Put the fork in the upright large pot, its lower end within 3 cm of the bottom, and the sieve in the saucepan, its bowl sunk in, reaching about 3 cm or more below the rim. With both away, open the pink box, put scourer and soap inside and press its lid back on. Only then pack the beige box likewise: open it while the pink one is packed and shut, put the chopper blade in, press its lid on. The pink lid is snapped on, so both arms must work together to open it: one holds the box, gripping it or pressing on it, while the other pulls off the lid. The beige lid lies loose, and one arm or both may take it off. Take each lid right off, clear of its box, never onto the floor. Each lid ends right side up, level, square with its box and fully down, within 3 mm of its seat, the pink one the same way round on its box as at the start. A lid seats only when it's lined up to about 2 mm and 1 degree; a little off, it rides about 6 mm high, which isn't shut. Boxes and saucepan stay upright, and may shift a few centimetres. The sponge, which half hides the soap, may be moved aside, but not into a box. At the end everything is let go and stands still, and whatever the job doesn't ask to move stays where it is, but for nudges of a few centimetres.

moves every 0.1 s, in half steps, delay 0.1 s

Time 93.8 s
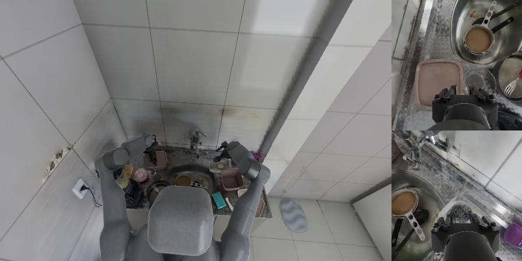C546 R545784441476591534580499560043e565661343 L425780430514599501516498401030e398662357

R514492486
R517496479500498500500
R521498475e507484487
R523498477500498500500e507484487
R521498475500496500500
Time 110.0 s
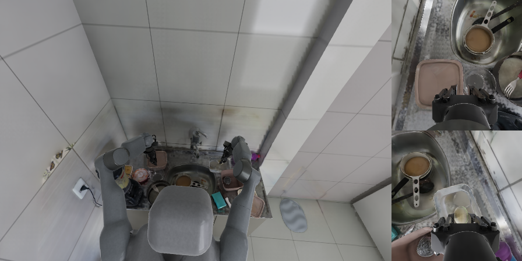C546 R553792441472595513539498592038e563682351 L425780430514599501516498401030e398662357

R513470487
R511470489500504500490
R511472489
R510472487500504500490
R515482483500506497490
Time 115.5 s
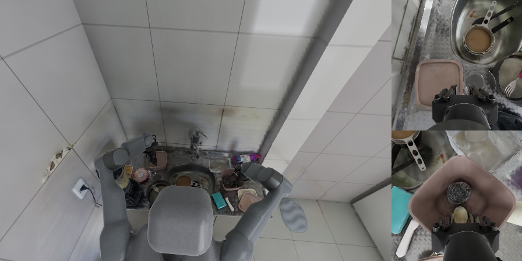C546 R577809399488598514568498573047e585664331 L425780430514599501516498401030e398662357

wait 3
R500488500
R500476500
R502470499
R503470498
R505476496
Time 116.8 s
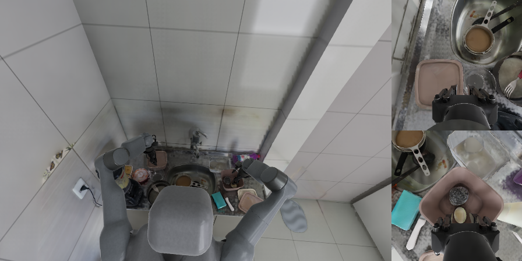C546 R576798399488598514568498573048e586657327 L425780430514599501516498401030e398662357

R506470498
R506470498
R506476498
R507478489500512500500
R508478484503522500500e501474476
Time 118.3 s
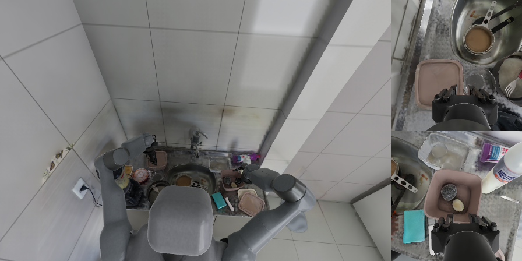C546 R580786390499596527597494525041e590645311 L425780430514599501516498401030e398662357

R505506473504536502495
R505506473504536502495
R506506472504536502494
R507504474506536501500
R506504472506536501500e532522470
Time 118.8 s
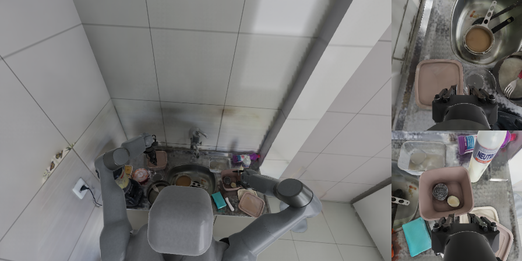C546 R581787385508595531599494492035e593645306 L425780430514599501516498401030e398662357

R505506473504536502500e541532465
R497506477507536505500
R500504477507536502500
R502508473504536502494e538542470
R503510475505534503494e545556467
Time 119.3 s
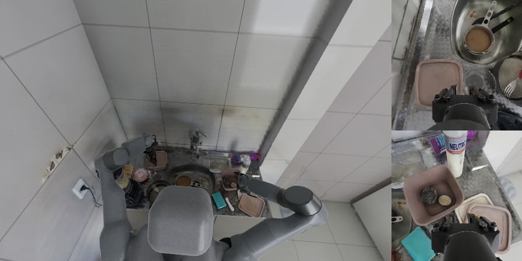C546 R584787379519593531591495459033e599650301 L425780430514599501516498401030e398662357

R496512482505522506500
R498516484502514503500
R503516488501512502500e526546485
R502520483500512500500e531556478
R499520486502512503500
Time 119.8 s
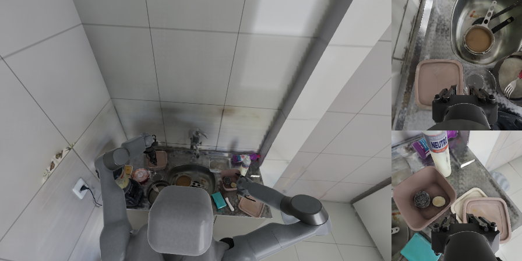C546 R585789376524592530583497444028e606659296 L425780430514599501516498401030e398662357

R496518485500510503500
R503514488500510500500
R502510493500506500500e519540482
R499512493e523548477
R498514494
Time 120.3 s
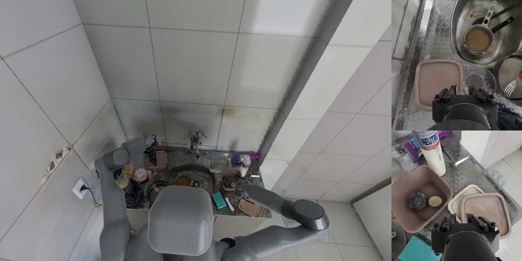C546 R585792374526592529578497438028e609666294 L425780430514599501516498401030e398662357

R501514492
R502512493
R502514496e510526487
R503514495e512530486
R502514493
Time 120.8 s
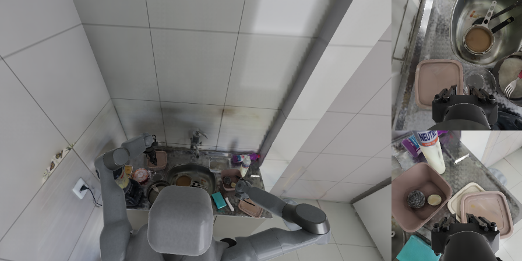C546 R585794373526592529578498438028e612671292 L425780430514599501516498401030e398662357

R502512493
R502512496
R503512495e507518492
R505512496e507522489
R502512496
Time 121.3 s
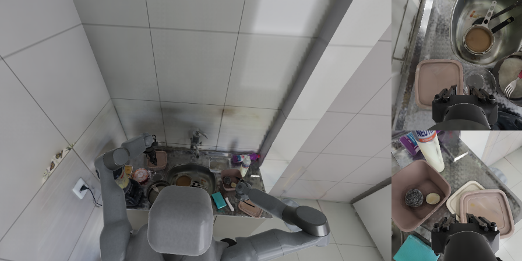C546 R586797372525592529578498438028e613675291 L425780430514599501516498401030e398662357

R502508496
R503502498
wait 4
R503514498
R504524499
R506532498500498500500
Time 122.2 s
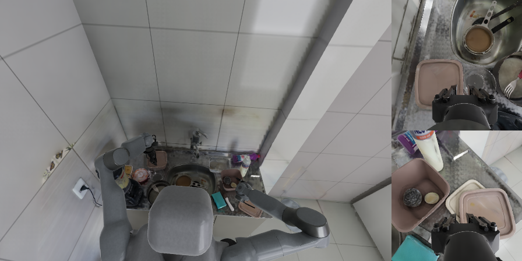C546 R586799372525592529578499437028e613677290 L425780430514599501516498401030e398662357

R504524499e501512504
R505526496
R503528498
R503522498
R500520500
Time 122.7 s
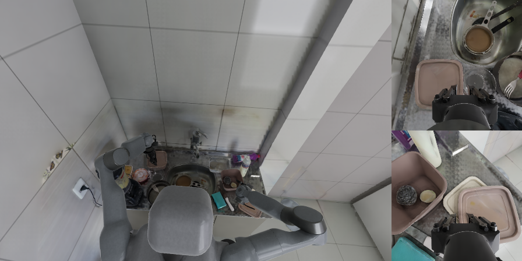C546 R587806372525592530579499438028e613679293 L425780430514599501516498401030e398662357

R498520501
R499516498500498500472
R500506500500498500472
R500502500500500500482
R500500500500500500492
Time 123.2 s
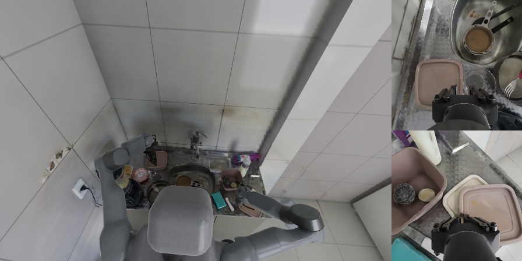C546 R587808372525592530579499439009e613679295 L425780430514599501516498401030e398662357

R499500498500500500492
R499500498500500500492
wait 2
R500488500
R500476500
R498470501
R498478501
R500478500e507512474
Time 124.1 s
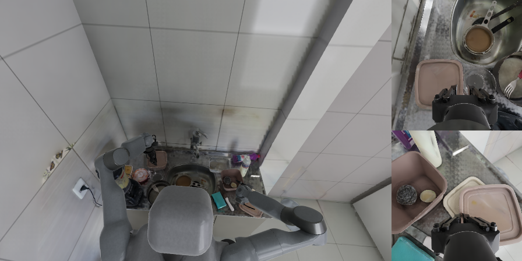C546 R587805372525592530579499439009e613679292 L425780430514599501516498401030e398662357

R502472499e509514470
R498466504
R498466504
R497466502
R498466501
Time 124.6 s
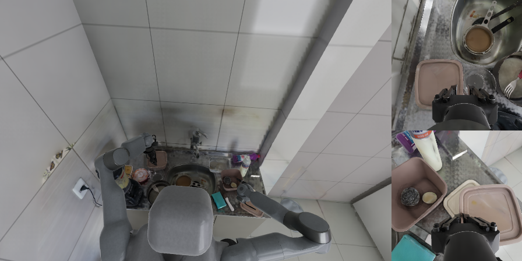C546 R588798371525592530579498439009e615680286 L425780430514599501516498401030e398662357

R497470502
R492472506501498502492
R486472508501494502492
R486470511501492502492
R486470511500494500492
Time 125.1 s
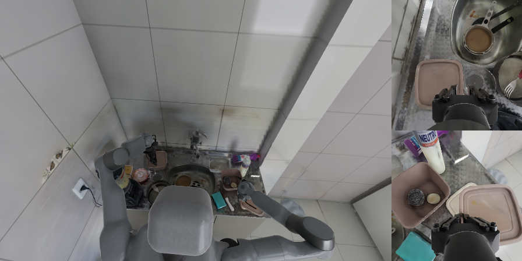C546 R586791371524592530581498441009e616681282 L425780430514599501516498401030e398662357

R487470510502494499492
R485470510502492499492e501506492
R491480507
R486492511501494502492
R479500512500488500492
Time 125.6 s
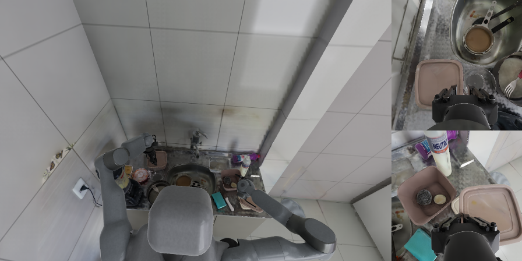C546 R583786373523592532584498445009e616681281 L425780430514599501516498401030e398662357

R472498517500484500492
R472498517500484500492
R475498517502486499492
R483498514502490499492
R481498512500490500492
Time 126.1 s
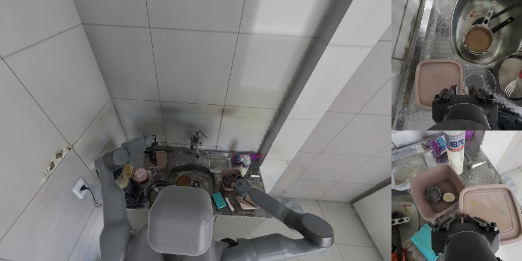C546 R577786377518592535589499455009e615679285 L425780430514599501516498401030e398662357

R477498516500486500492
R476498519500486497492
R475498517500486497492
R474498518500484500492
R483498514500488500492
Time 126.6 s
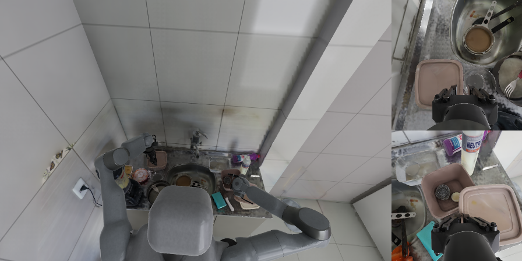C546 R571786380514592537594499466009e613676290 L425780430514599501516498401030e398662357

R484498512502490499492
R477500516502488499492
R472500517499486498492
R475498517499486498492
R475498517502486499492
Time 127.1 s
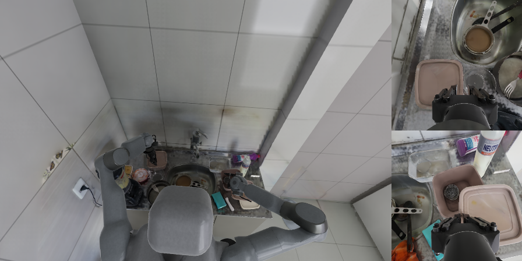C546 R566786383511592538597498476009e611673295 L425780430514599501516498401030e398662357

R481498512502488499492
R483500511500490500492
R483498514500490500492
R483498514499490498492
R483498511500490500492
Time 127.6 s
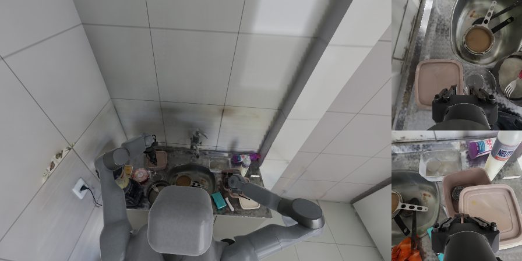C546 R561786386507592539599498486009e610672298 L425780430514599501516498401030e398662357

R484500512500492500492
R487500510502494499492
R487498510502494499492
R488498507500494500492
R488498507500494500492
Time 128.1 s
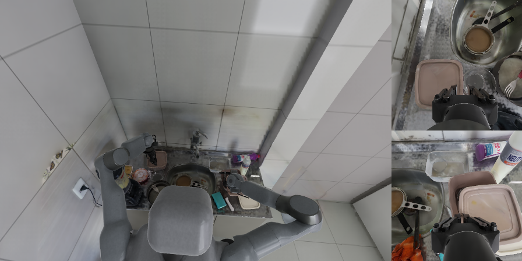C546 R558786388505592540600498492009e608670301 L425780430514599501516498401030e398662357

R491498507500494500492
R494500505
R495500507502496499492e491486512
R492498506e490484513
R494498505499494498492
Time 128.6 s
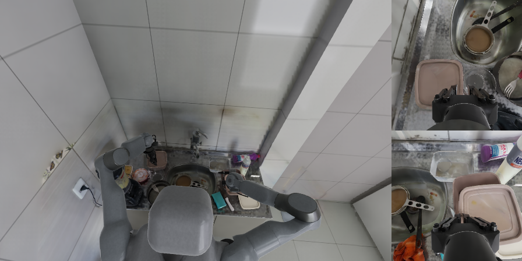C546 R556786389503592540600498496009e607669303 L425780430514599501516498401030e398662357

R491498507
R495498509502496499492
R491498507502494499492
R489500506
R489500506500494500492
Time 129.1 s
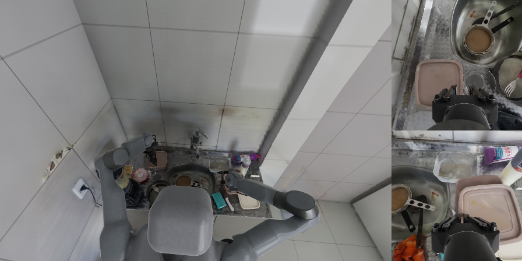C546 R554786390502592540600498500009e606667305 L425780430514599501516498401030e398662357

R494498505
R498498504e492488506
Re492488506
hold
hold
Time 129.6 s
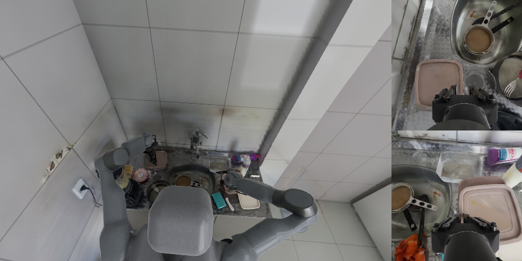C546 R552786391501592540600498503009e604666307 L425780430514599501516498401030e398662357

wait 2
R500500513
R499502524500502497492
R498504530502502496492
R494504525
R496506524502500496492
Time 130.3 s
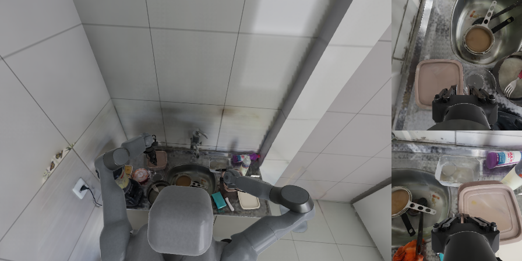C546 R553786395503591541600496501009e602665311 L425780430514599501516498401030e398662357

R495508527
R494508528502502496492
R496506521
R495512509
R498520504
